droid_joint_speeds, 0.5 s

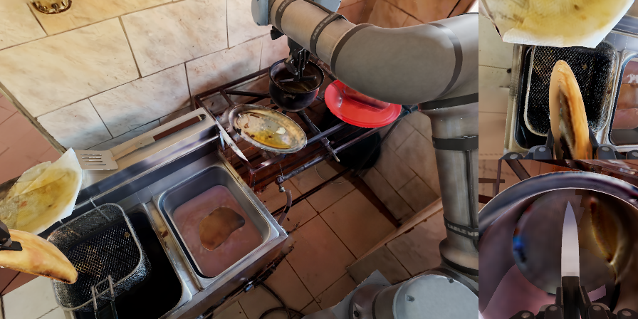R joints -103 -138 -53 -91 85 -25, 690 -618 961, -21 -4 -98, 20 -98 0, 18. L joints -68 -90 -105 -81 75 14, 492 276 1083, -1 -28 -96, 16 -95 27, 32. Camera 156 1 1562, 47 -32 -82, -56 -83 0

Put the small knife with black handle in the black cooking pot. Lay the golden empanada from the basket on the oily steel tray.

[-0.03, 0.06, -0.32, 0.44, 0.08, -0.04, 1.00, -0.12, -0.01, 0.02, 0.02, 0.05, 0.00, 0.64]
